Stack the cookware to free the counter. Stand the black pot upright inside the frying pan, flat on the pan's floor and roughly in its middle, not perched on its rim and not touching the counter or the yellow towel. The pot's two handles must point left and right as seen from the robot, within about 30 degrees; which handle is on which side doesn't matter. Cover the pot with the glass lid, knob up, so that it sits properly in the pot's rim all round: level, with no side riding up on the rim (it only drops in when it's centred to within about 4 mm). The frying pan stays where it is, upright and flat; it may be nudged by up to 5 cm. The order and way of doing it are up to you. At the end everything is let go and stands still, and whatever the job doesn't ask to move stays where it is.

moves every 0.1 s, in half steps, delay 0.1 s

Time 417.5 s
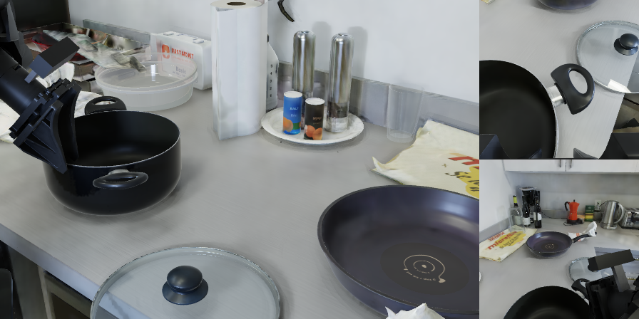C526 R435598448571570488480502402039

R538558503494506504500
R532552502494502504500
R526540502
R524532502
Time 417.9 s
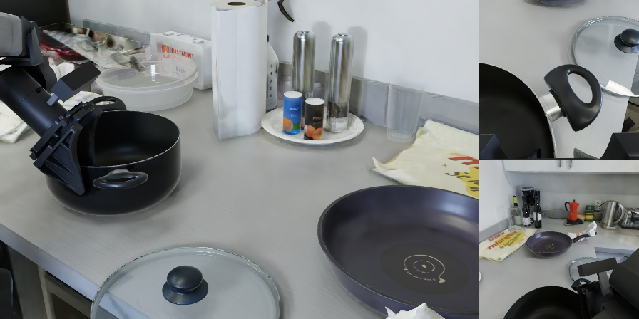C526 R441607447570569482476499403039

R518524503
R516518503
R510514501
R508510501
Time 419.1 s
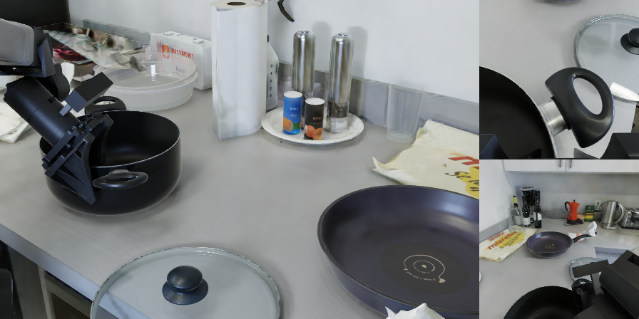C526 R444610447569570482477498403039

R498502502
hold
hold
hold
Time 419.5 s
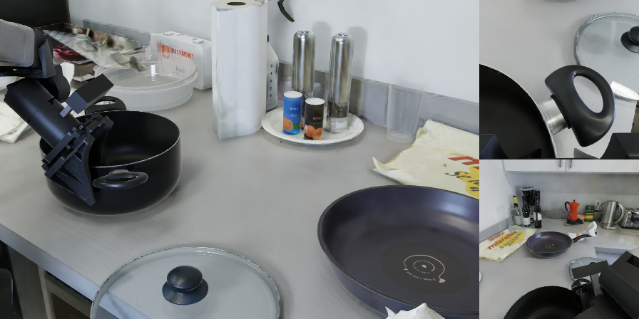C526 R444611447569570482477497403039

hold
R500498502502500500460
R500498502502500500460
R500498500502500500474
R500498498500500500494
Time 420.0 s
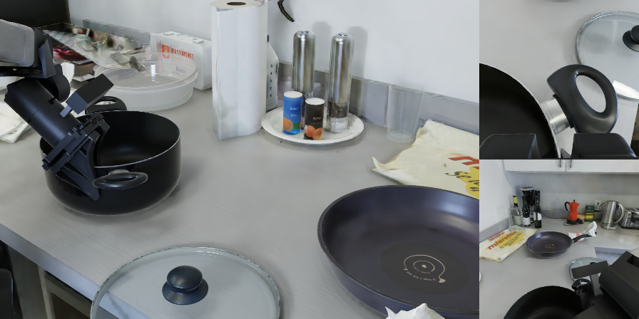C526 R444611447569571482477499403006

R500498496498500500494
R500498496500500500494
R500490496
R500484496504500500494
R500466496510500497494
R500448498514500497494
R500418498520500497494
R500390502524500494494
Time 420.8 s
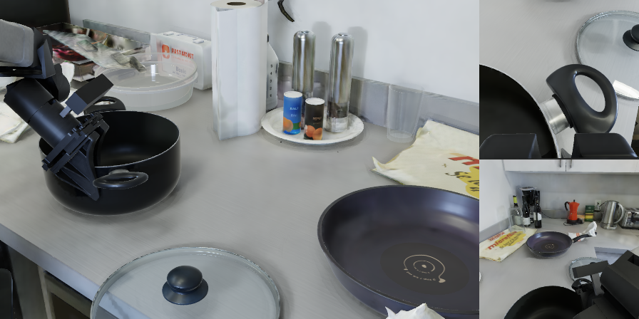C526 R444611447569571483477500403006

R500372504524500494494
R503362510523500492494
R505370520527502492494
R510380527533504489493
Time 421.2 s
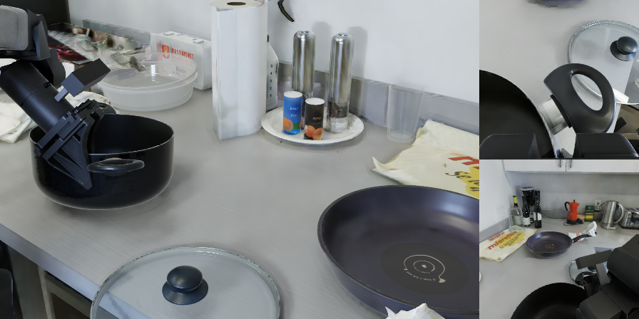C526 R442603443567572481479493402007

R513398535539506487493
R515410537541506485493
R515418539541506485493
R515418541543506485493
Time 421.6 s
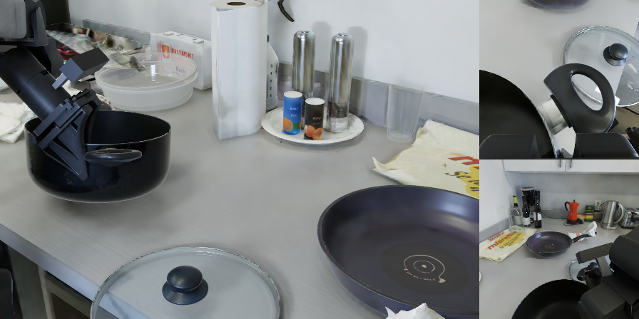C526 R442599441566572479480490403007

R515418543543506485493
R515420545543506485493
R515422543543508485493
R515432535537508485493
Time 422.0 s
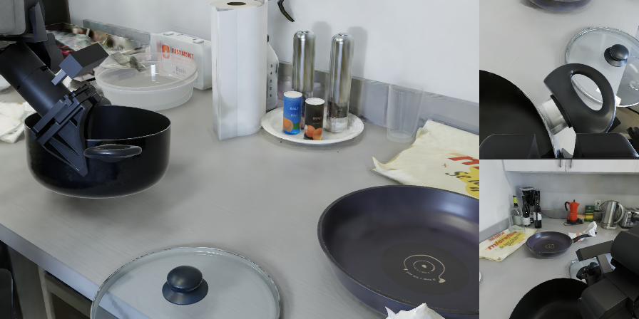C526 R442596443566573482479494402007

R516452525529506488493
R513478515515504491493
R507500510504502494493
R502514504
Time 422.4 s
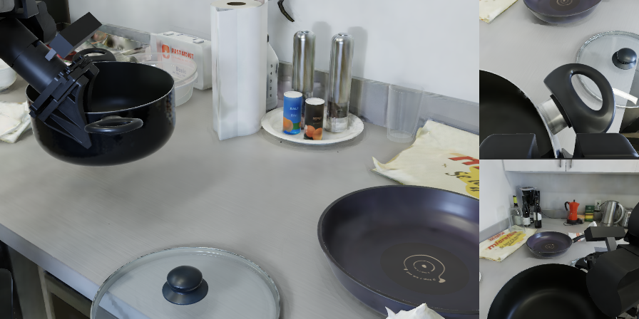C526 R444587447570571491476511403007

R500516502
R500516502
R498516502
R506514498
R513510491
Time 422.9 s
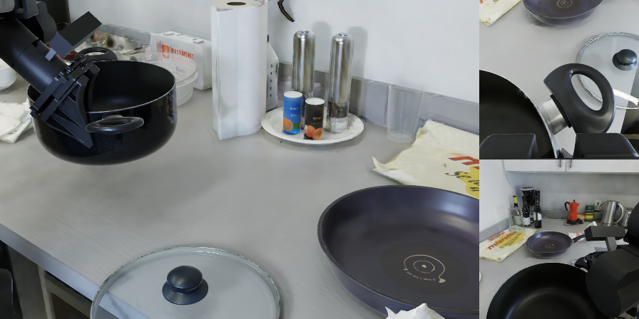C526 R444587447570570491476511404007

R534500477
R552494466
R580482444
R599462426
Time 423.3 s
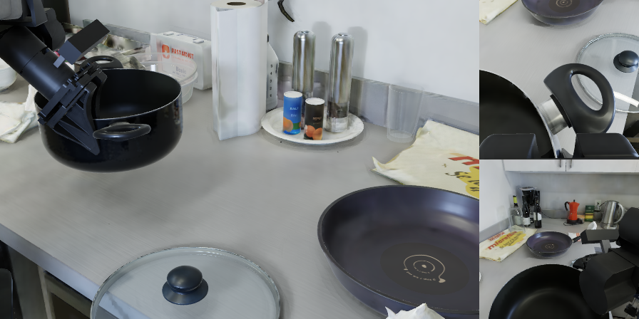C526 R448590445570570488476508403007

R610444421504498498493
R615440425508496497493
R615450433508494499493
R614462437506490500493
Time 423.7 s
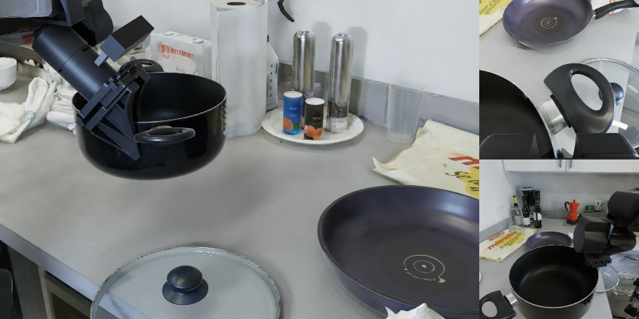C526 R467585431570569483471507405007

R612474441504488504493
R610480448506486506493
R609482456509482507493
R612482464512482505493
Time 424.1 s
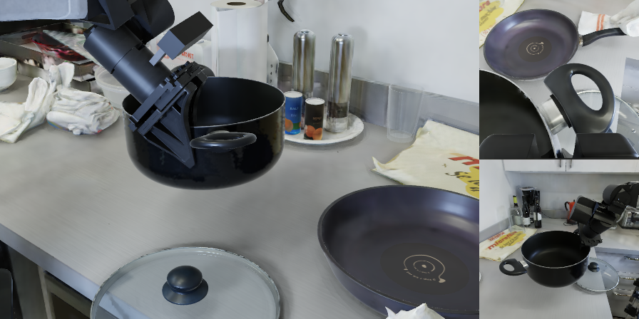C526 R488582417570568478466504406007

R614482471514480503493
R621482479516478503493
R628486490518478501493
R632490500520478500493
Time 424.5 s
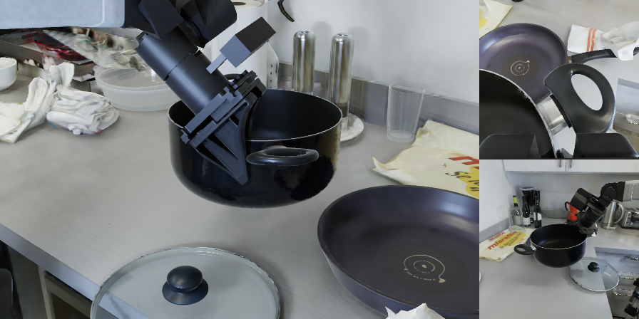C526 R506581404568569474464501407007

R629496502520476500493
R625498505518476501493
R619498505518476499493
R617498505518476499493
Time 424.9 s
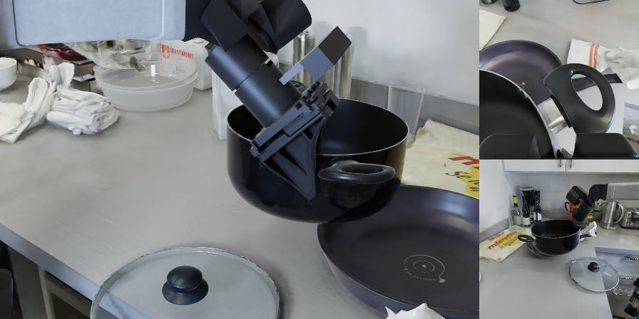C526 R525582396567570474462502407007

R613500504518476499493
R610502502518476499493
R598510501518476499493
R590520499516476501493
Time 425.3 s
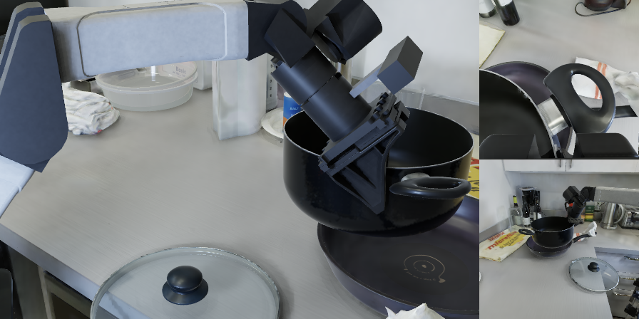C526 R545583391568568474462504408007

R576532502516476501493
R573538507516474501493
R559546512516474501493
R557546518516474499493
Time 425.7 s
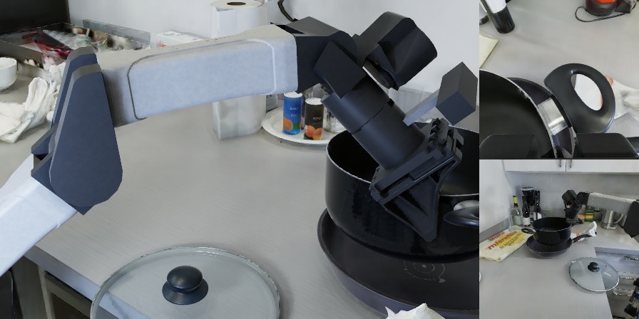C526 R557590385568568474461504408007

R546546523516476499493
R546542531518476497493
R541534535520476495493
R537528537520476495493
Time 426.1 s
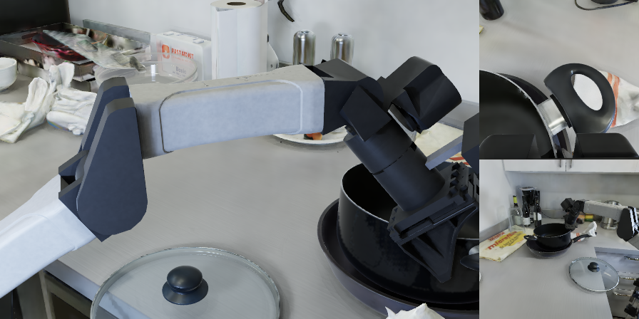C526 R561602382565571473462500408007

R533520538521476492493
R529522536521478492493
R523526534520478495493
R514514531518478497493
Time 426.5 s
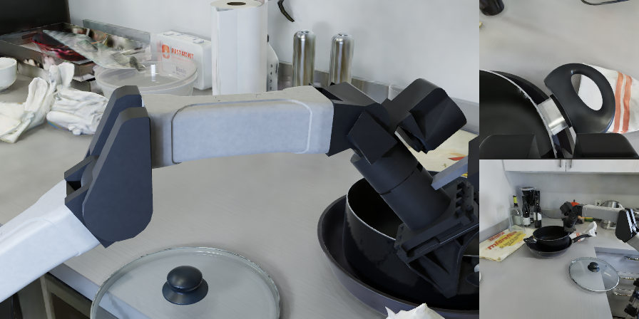C526 R564608383566571475463503407007

R508502529514478499493
R500498526512480501494
R498496522510480503494
R496496522510480503494
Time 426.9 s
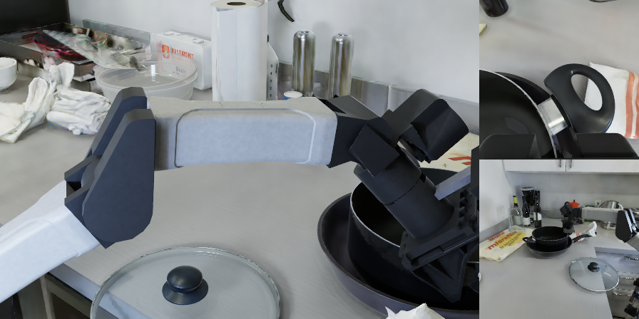C526 R566610384568570478463506407006

R496496522510480503494
R496496522510480503494
R496496522510480503494
R494496521508480503494
R493496519506482504493
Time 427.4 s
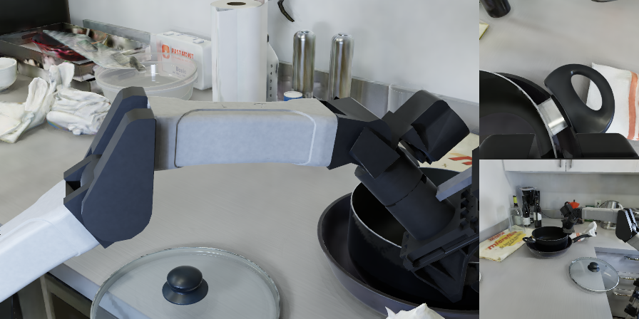C526 R566610384569570480465508407007

R491496517506486506493
R491496517506488506493
R491496515506492506493
R489496517506494504493
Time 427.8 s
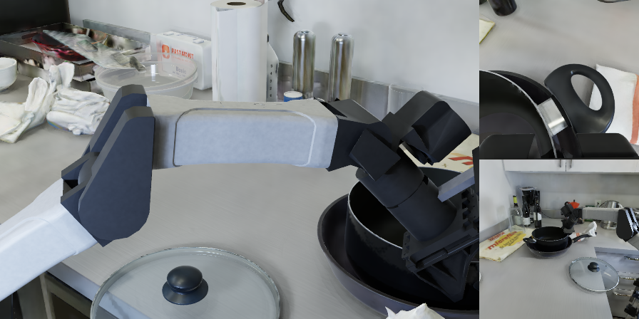C526 R567610384570570483469508405007

R491496515504496504493
R491496511504498504493
R494498504
R496498504
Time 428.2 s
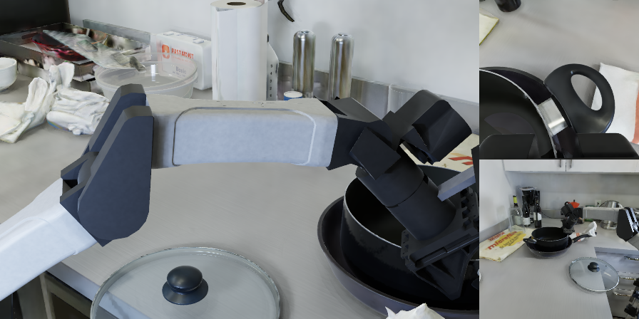C526 R566610385569571486471509405007

hold
hold
hold
hold
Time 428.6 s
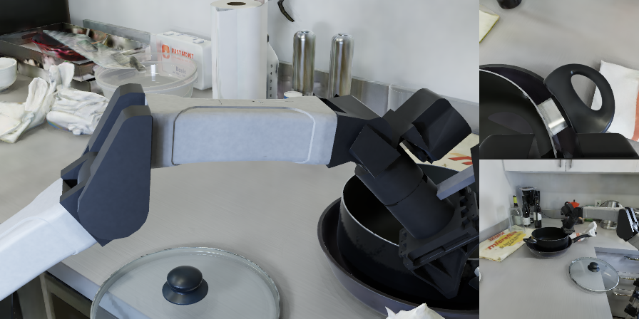C526 R565609385568572486472509404007

R504498500
R506496496500502498520
R509494491500502498520
R510496493500502496518
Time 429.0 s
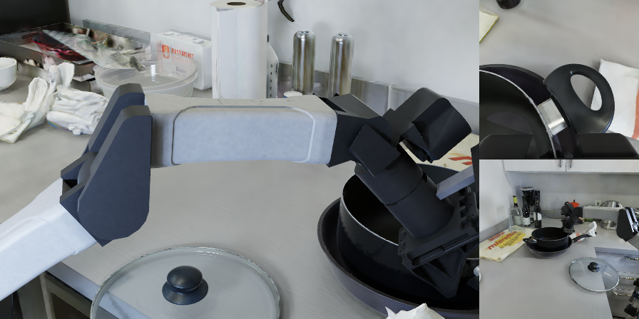C526 R566608387569572488471512405018

R498522480490500505500
R488558477485500513500
R484582475483500519500
R484586475481500519500
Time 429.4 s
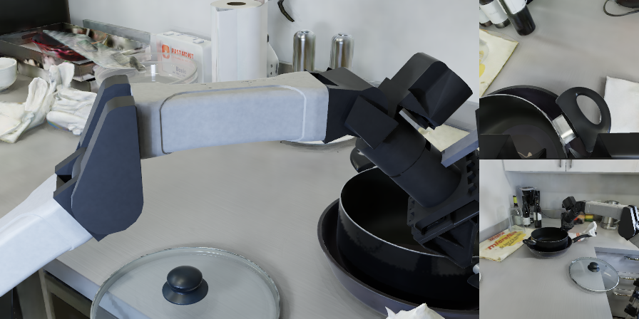C526 R568598388575566491472520406027

R484586475481500519500
R484584477481498519500
R482576479483498519500
R487562483487500515500
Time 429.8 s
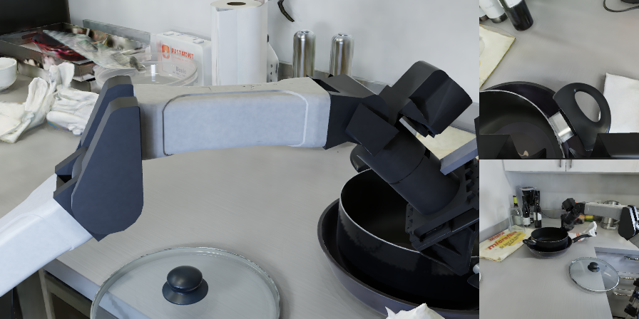C526 R568601388573567491472518406027

R489554487489500513500
R491542489493502511500
R493524492494502506500
R496506496
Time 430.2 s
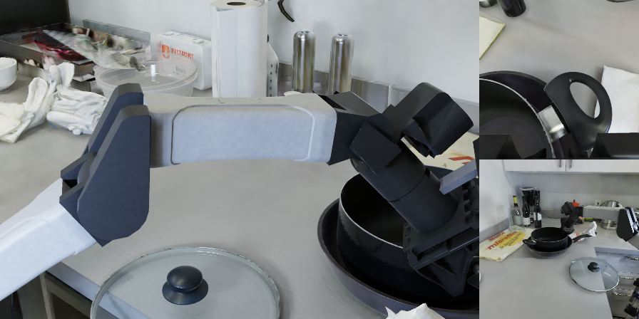C526 R567608386570571488472511405027

R498492498
R500490500
R500490502
R500490502
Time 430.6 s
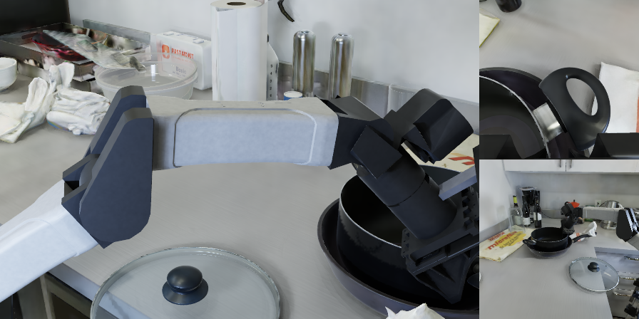C526 R566609385569571486471510405027

R500490502
R500490500
R500490502
R502490500
R500490502
R502490502
R500492502
R500492500
R502492500
R502490502
R502490502
R502490502
R500484500
R498480502
R488468505
R478456506
R462440507
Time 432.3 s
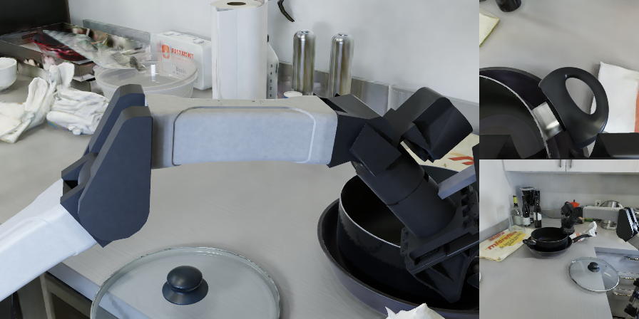C526 R565608385569571486471510405027

R453432514
R443428518502500500508
R440430523502500500508
R439436519500500502510
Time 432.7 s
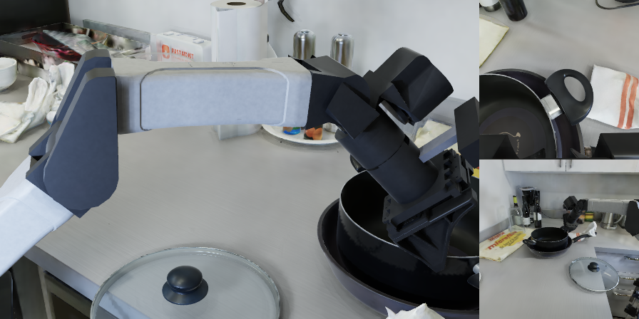C526 R559596387570570487472511405032

R441440510
R432452505498494500509
R418464500496488496506
R394480498495478490510
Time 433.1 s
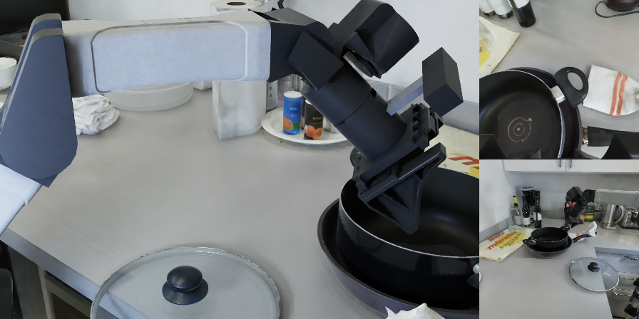C526 R548585388571570489474511404043

R392476506498468476506
R383486513501456466510
R381492521503450458505
R384504525503446454509
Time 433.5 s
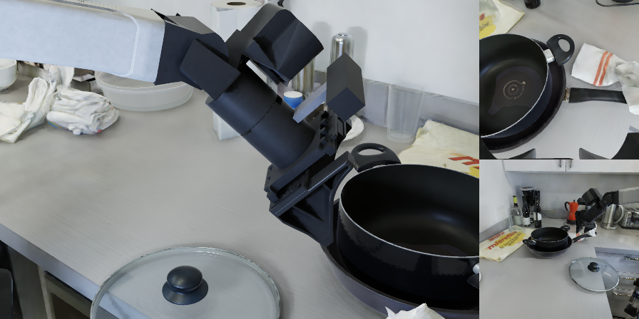C526 R523586384573568496487509401054

R386512529502444452505
R386520529503444454508
R382524527503444454505
R382524525501446456508
